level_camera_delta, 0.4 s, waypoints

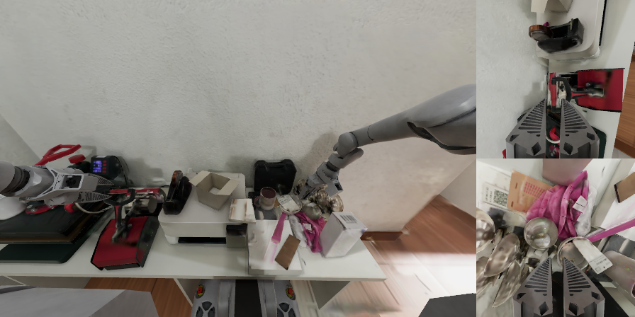R 352 611 550, -26 95 15, -93 -20 -32, 27. L -497 390 390, -4 77 64, 4 64 -77, 36. Base. Camera 703, 0 54 84, 100 1 0

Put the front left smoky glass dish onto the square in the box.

R498506499500500500499 L501501499501500499501
